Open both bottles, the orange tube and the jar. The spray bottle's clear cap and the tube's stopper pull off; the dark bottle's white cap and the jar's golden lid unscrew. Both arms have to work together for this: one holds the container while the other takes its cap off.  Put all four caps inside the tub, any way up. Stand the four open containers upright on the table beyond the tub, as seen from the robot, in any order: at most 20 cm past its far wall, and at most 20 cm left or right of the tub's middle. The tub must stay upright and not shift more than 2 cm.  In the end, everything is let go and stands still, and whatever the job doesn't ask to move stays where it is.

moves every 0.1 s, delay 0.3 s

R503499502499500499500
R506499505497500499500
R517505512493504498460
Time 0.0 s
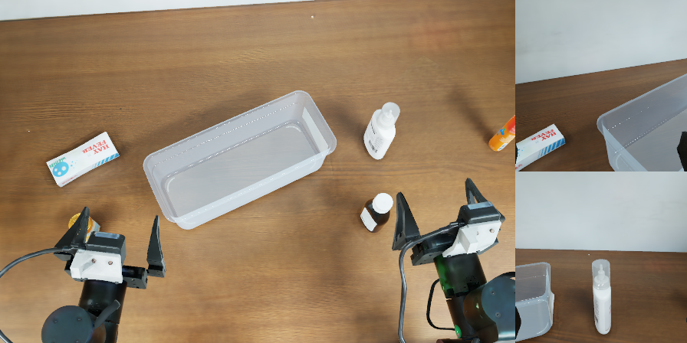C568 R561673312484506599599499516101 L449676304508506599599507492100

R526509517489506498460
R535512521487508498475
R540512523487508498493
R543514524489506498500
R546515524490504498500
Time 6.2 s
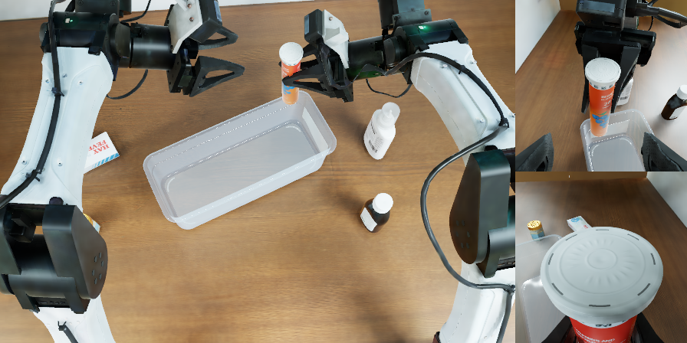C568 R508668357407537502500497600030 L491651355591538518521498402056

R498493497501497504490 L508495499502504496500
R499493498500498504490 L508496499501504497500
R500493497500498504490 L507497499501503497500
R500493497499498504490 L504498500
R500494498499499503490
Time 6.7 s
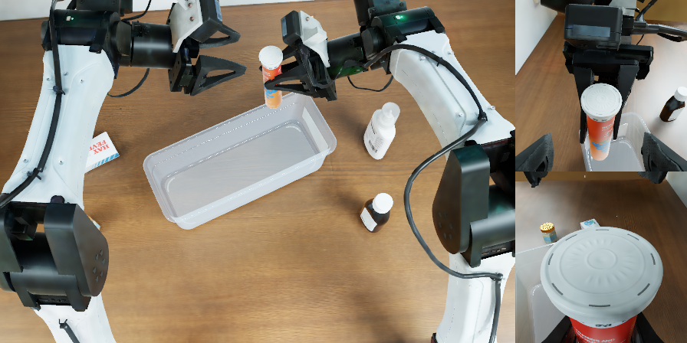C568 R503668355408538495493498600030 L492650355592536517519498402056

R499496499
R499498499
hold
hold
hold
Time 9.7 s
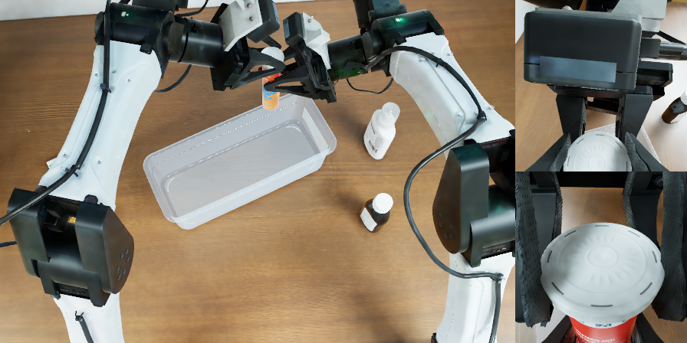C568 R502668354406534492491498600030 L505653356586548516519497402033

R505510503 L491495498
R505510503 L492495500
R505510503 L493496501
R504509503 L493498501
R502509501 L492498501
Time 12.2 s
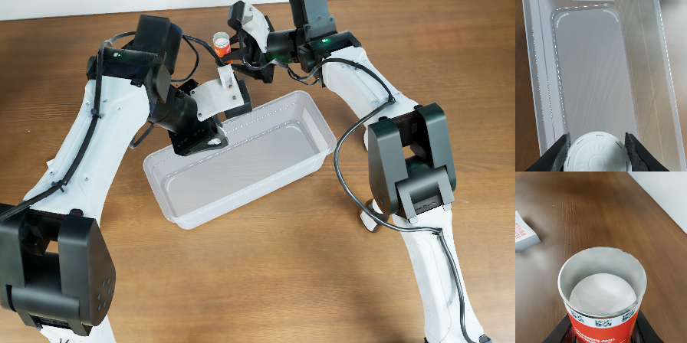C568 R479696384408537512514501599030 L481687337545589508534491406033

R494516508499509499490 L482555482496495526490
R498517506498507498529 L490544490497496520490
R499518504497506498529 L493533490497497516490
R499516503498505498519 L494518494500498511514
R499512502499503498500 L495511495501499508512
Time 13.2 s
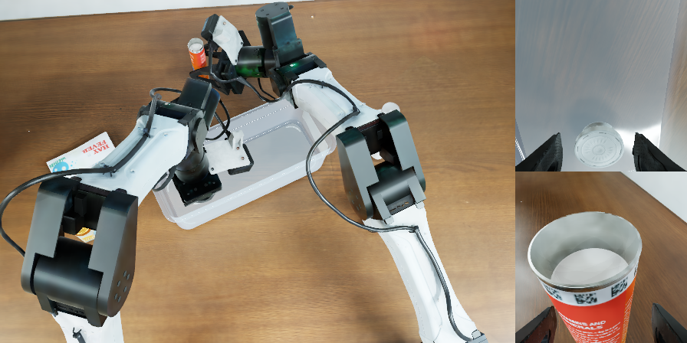C568 R470708387410538521524503597058 L472715328505600500543497410045

R567420479503511491500 L515425500514504473500
R568436468501512490500 L523402511519507464507
R567451460500513489500 L533393520522511459507
R565462454500515490500 L535401532520513455500
R564465451501517490500 L532410536517514452500
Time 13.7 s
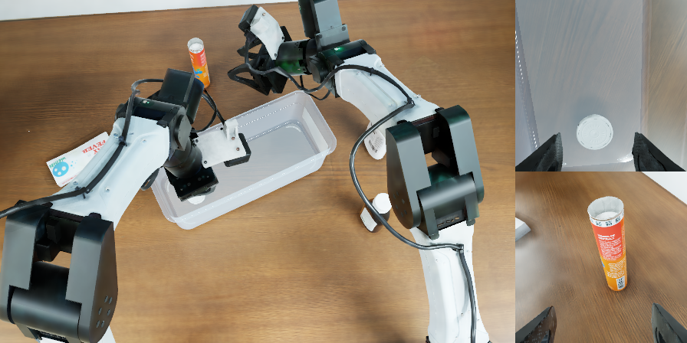C568 R492693378417551523533512594058 L474702328524597508541497409046

R563466449504518491500 L524418537513514453500
R563467450506519492500 L520427538510514455500
R564474450508519494500 L518438532507512462500
R565481450508520496500 L517444526506511467500
R567498454509521499500 L515458514504509476500
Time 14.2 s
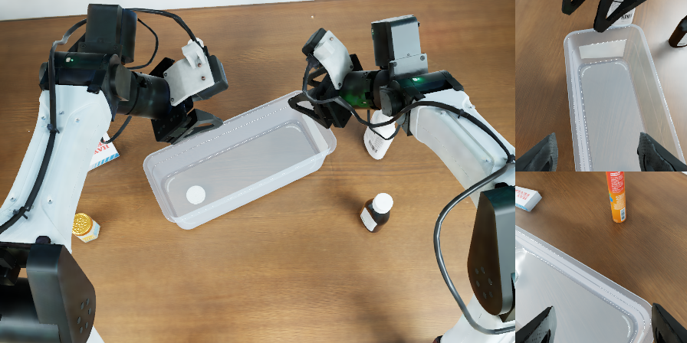C568 R518681355429562534551512585058 L481667345572566523530500405051

R568509460510521500500 L511471507503507483500
R568533472505524502500 L507483501501504491500
R566548482503525503500 L504490499500502495500
R546549496502521503500 L502494499
R529544504501516503500 L501497499
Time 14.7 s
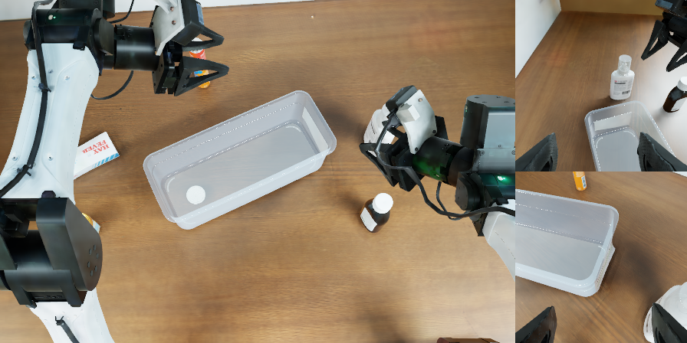C568 R547681334444559558574503568058 L485651355591536518520500402051

R509522513503509502500 L501498499
R502505516506506500500
R500494514506504499500
R499497507502503500500
R501499503
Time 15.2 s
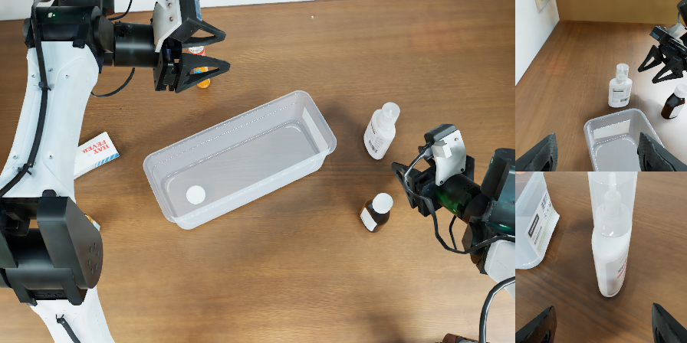C568 R561698335456552573586501551058 L486649355593533517518500402051

R501498503
R501497504
R501497503
R501497503
R501498502
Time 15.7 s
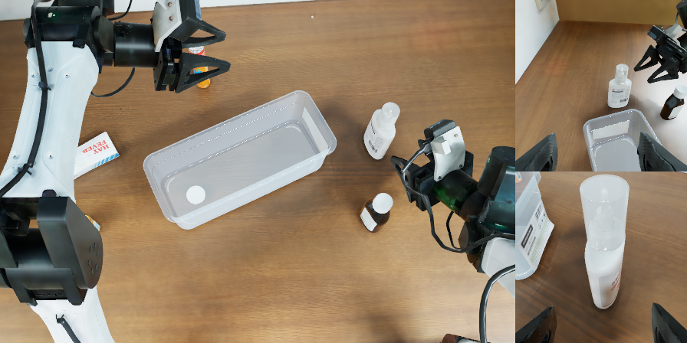C568 R561697337457550575587500550058 L486649355593533517518499402051

R501498502
R501498501
hold
hold
hold
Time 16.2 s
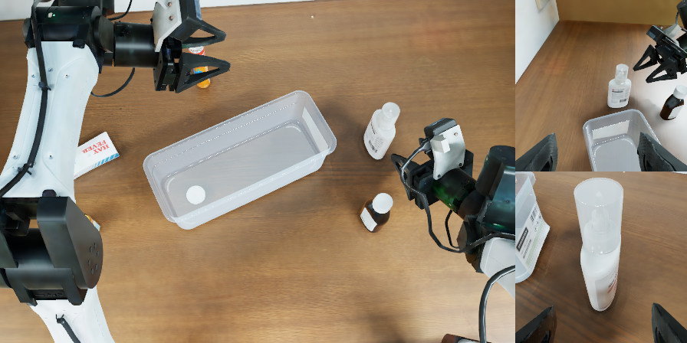C568 R561697337458550576588500548058 L486649355593533517519499402051

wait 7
R497506502499501502500
R495513503498502504500
R489526511499502506500
R485538516499502506500
R484534525501501505500
R486524532505501504500
R491511530505501503488
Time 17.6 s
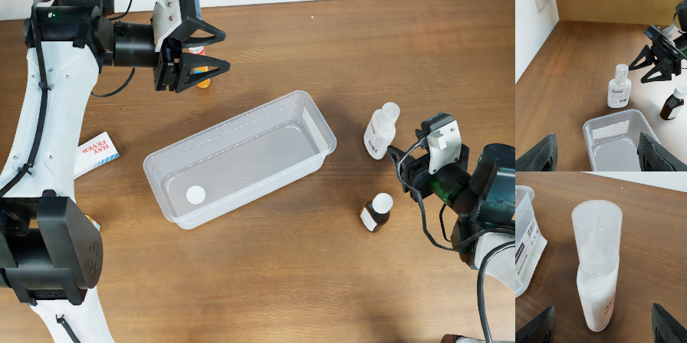C568 R559698342457543579587497549058 L486649355593533517519499402051

R495505525504501502488
R498503514501502501469
R499504510500502501474
R501504507499502500486
R501504506499501500486
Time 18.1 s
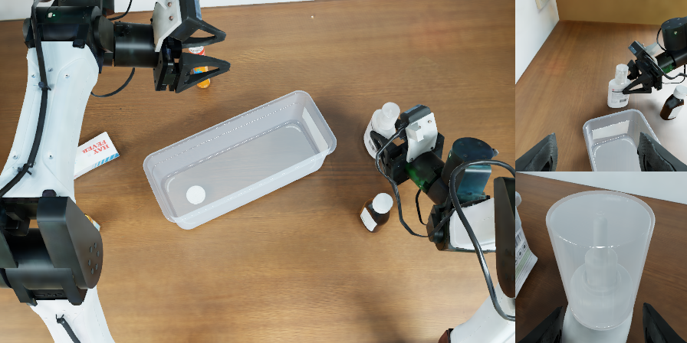C568 R553704352454535582587497550041 L486649355593533517519499402051

R499503504500499500486
R496502503500497500490
R495488501503492499490
R494473500507487498490
R484449504511478497490
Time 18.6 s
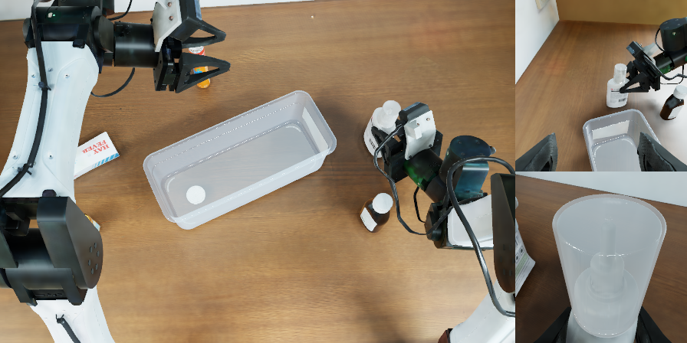C568 R553704353455534582587496549035 L486649355593533517519499402051

R478426512516471496490
R463406521520465496490 L505500497498499500500
R453401521521461495490 L510500493495499501500
R445415515517460496490 L515501494494499501500
R440428510514460497490 L523499495496500501500
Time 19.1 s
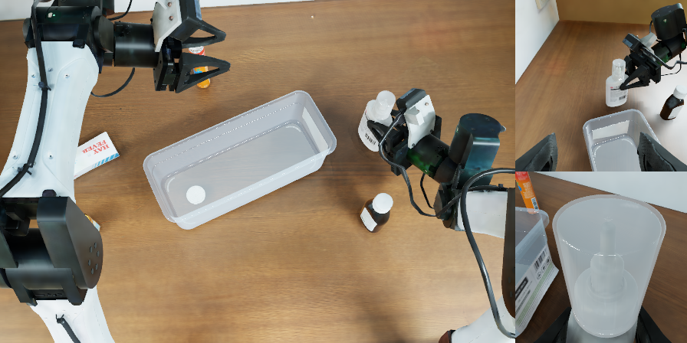C568 R549695355440536572576497565035 L486650356593533517519499402051

R431444501510460499490 L526500499499500502500
R423461495507460500490 L524500501499500502500
R427478489504464501490 L515498503500499502500
R437485489503469503490 L508496504501498501500
R458492490501479503490 L504497504
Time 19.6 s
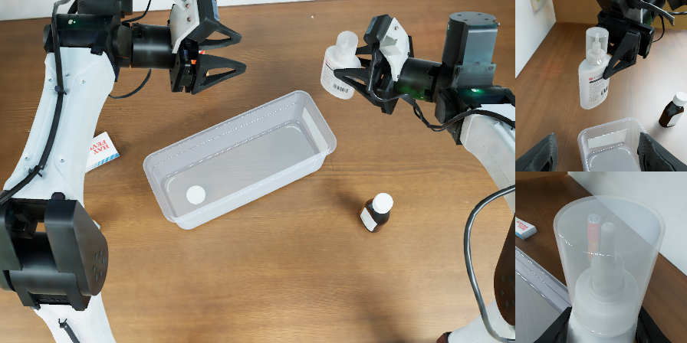C568 R528668361415535539539492592035 L492650355593532516518498402051

R473497491499485503490 L503499501
R486496493500491503490 L503500499
R493493497502494504490 L503500499
R496491499503495504490 L503499499
R497491499502496504490 L503499499
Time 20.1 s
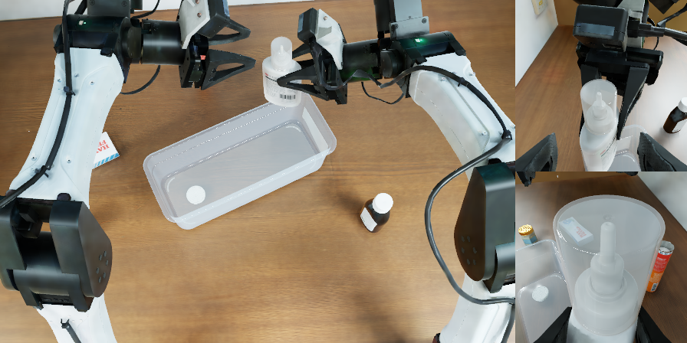C568 R508667357408539509509499600035 L495650357593532517518499402051

R497491499502496504490 L502499499
R497492499501496505490 L502498499
R497493499501497504490
R498496499500498503490
R499498499
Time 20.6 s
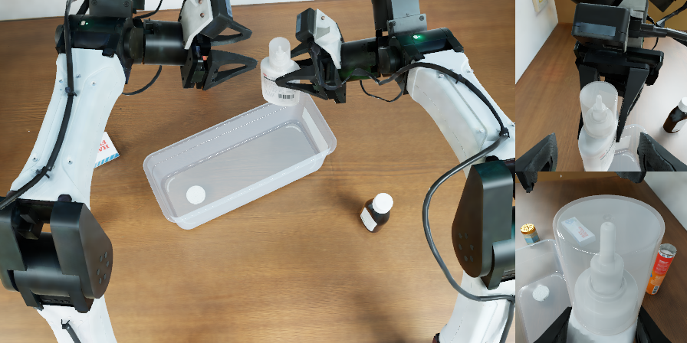C568 R507667357408538507507497600035 L495650357593533518519498402051

hold
hold
hold
hold
L502506503498497503500
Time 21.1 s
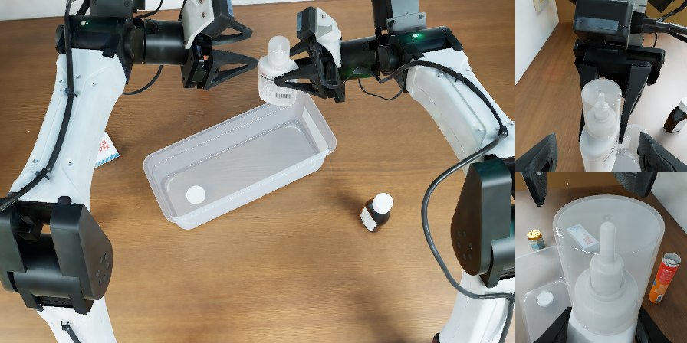C568 R506665356406535505505498600035 L495649357593533518519499402051

L505511506497495507500
L514514506496493510500
L522515506496493511500
L526513505498493510500
L525511504499494509500
L516508504499495507492
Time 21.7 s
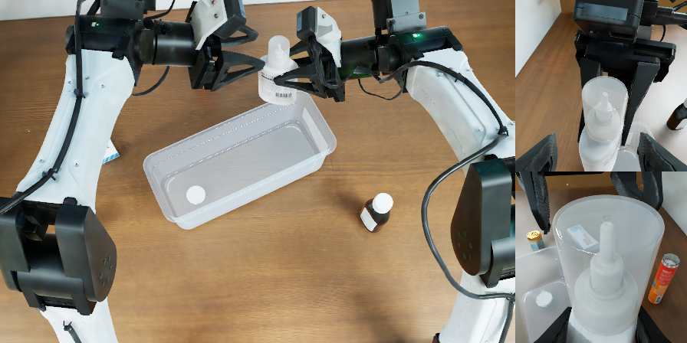C568 R506665356406535505504497600035 L499652357590539520523498403051

L509505504499495505492
L503502506500496503471
L501502505500497502474
L501501501499499501487
L501501501499500501488
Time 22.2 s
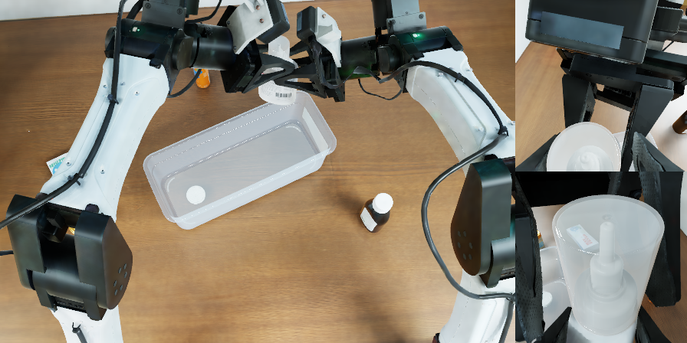C568 R506665356406535505504497600035 L508655358585547524527500404037

L501501500500500501488
hold
R501509498498500499490 L502495502
R501518496497500499490 L502488504501501500490
R505524498497501499490 L498482507
R509533499497502497490 L494478511503501497490
R509535500498502495490 L492469510504501496490
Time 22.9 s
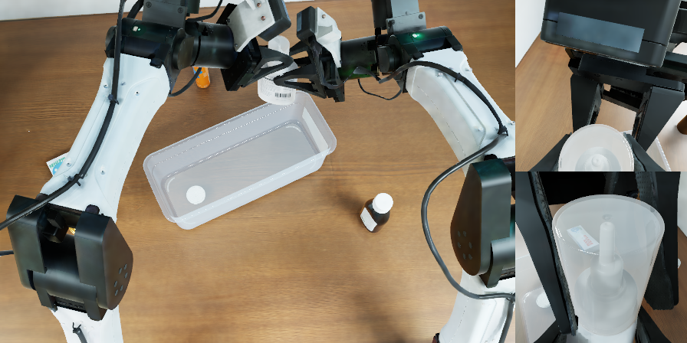C568 R506665356406534504504497600035 L508654358583549525529500404031

R509534501500502495490 L492458508505501495490
R508524501501501497490 L490471505502500497490
R506512500 L491492504498500498490
R505506499 L492506506496500499490
R504506498 L493507508497500498490
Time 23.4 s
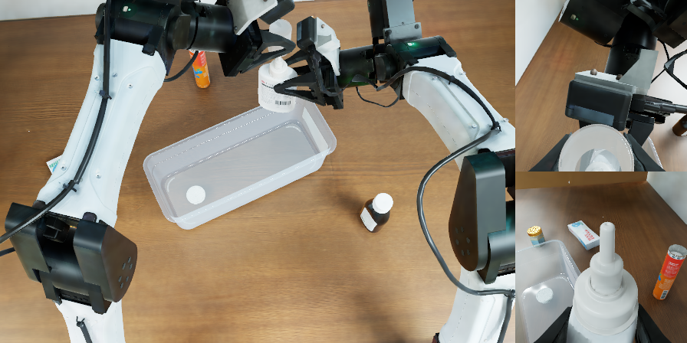C568 R507671356406534504504499600035 L508643357583549525528503404031

R504506498 L494506510
R504506498 L494507510
R503503499 L494507510
L494507510
L495506508
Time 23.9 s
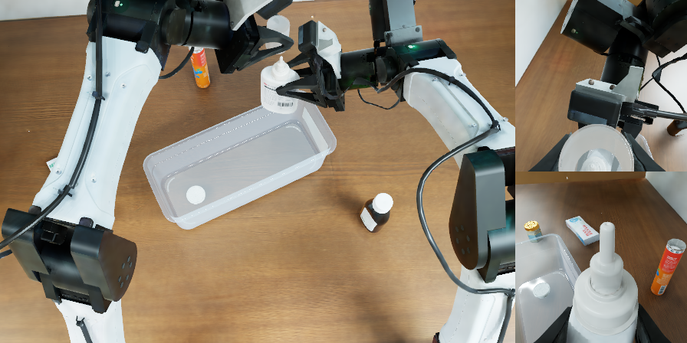C568 R508673356406535505504498600035 L507641356583549525528501404031

L498503504
hold
L501497500
L500498501
hold
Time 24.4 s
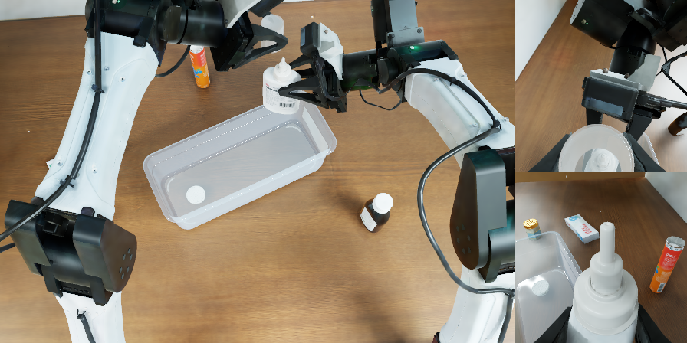C568 R508673356407535505504497600035 L506644358584549524528498404031

hold
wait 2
R502496512499503500490 L494510498501498506490
R505492526498506500490 L488519496502497511490
R507491547498510500490 L482538488498495519490
R508487563499513500490 L477550480495494525490
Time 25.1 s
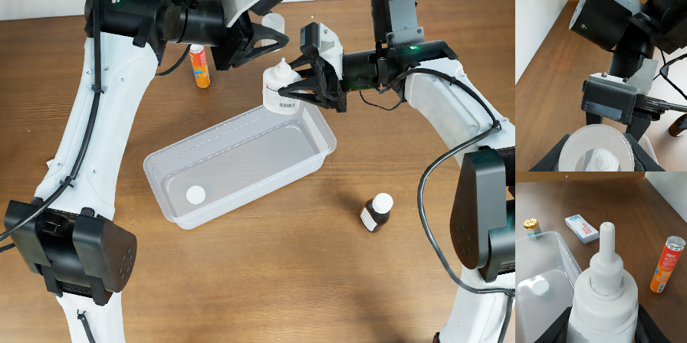C568 R508673356407535505504497600035 L506643358584548524528499404031

R496498571500513499490 L471558471492494530490
R483510572499512499490 L467562468492494533490
R467533560498510498490 L466566466492494534490
R455549547498508498490 L466568465492495536490
R447552533500505498490 L465567463492494536490
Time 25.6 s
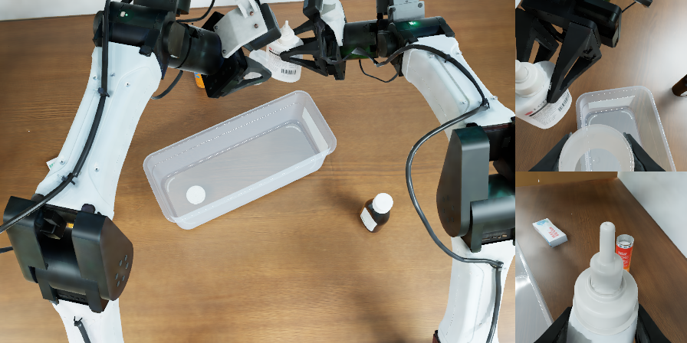C568 R509674376407534515515498599035 L498662354570569522533496406031

R447547528502504498490 L462564462492494536490
R464533523503504498490 L464566462492494535490
R479521520504505499490 L466568464491494534490
R491511514504505499490 L477561472492495529490
R497509511502505499490 L485556480493496525490
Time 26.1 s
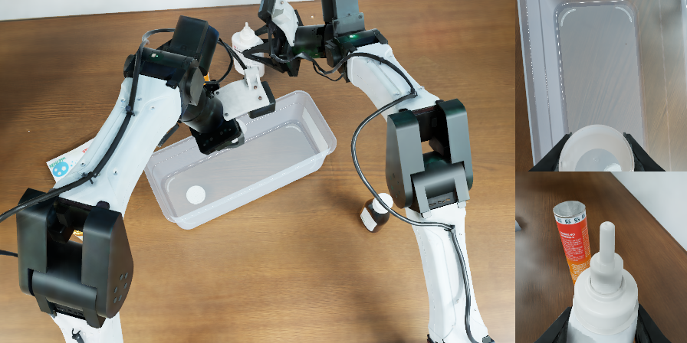C568 R492699390409537518519500598035 L487692340535593510539495408031

R498510507501504498528 L492545487495497519490
R498510506500504498528 L494532490496498515490
R498511507500504498519 L494518491498498511514
R499512507500505497500 L494512492499499508511
R509499509498509495500 L497508492499500505507
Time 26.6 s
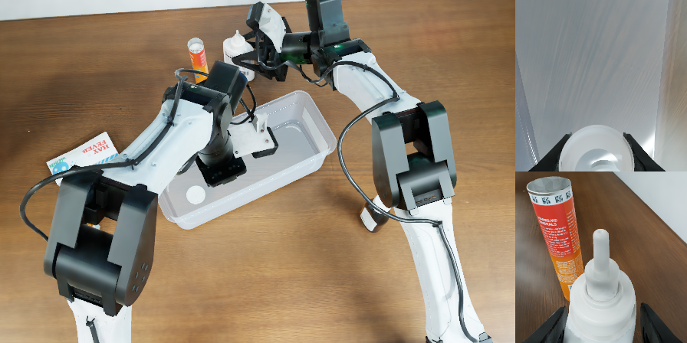C568 R489703392409536520520497598053 L483712334509600502543498410031

R518485512496513493500 L499507490498500504500
R531470503490519488493 L501496489500501498500
R541447497488523485493 L502485488503502492500
R548428483488526482500 L502466487510499482500
R550426472487527480500 L503446489518496475500
